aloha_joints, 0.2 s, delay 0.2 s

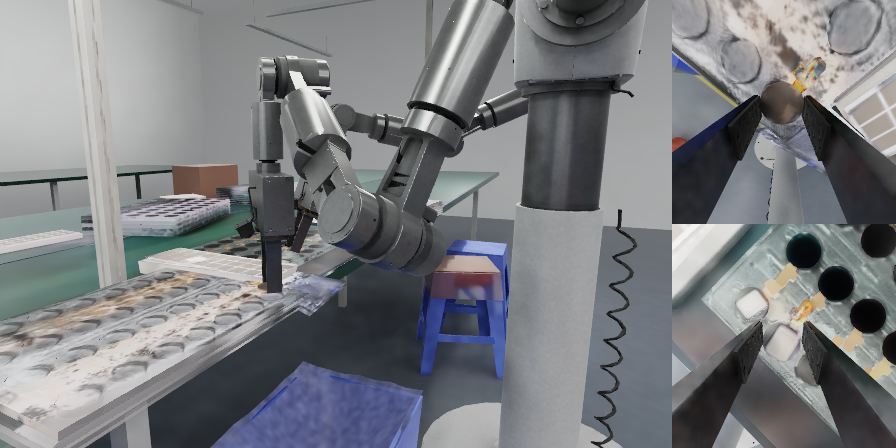R joints 155 -116 -125 -37 23 79 -3, 542 134 37, 28 28 -92, 70 -71 0, 38. L joints -109 -72 122 -121 -30 124 -89, 415 411 49, 0 1 -100, 69 -73 0, 39. Camera 30 966 266, 43 -88 -18, -90 -43 -1
[-1.898, -1.257, 2.129, -2.107, -0.527, 2.168, -1.552, 0.41, 2.699, -2.023, -2.176, -0.646, 0.397, 1.375, -0.046, 0.40]

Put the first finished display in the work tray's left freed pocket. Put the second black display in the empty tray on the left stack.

[-1.888, -1.270, 2.119, -2.101, -0.503, 2.170, -1.534, 0.36, 2.706, -2.023, -2.193, -0.633, 0.413, 1.368, -0.036, 0.36]
